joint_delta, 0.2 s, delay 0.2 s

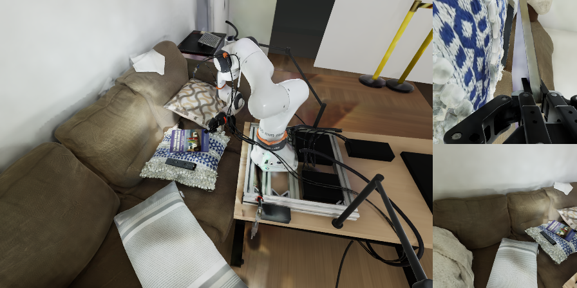R joints -49 68 -15 -102 67 81 -91, 345 -224 204, 50 85 -15, -1 18 98, 11. Camera 107 732 1105, 13 -69 -71, -98 -18 0

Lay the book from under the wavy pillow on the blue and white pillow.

R506506503500510530504489
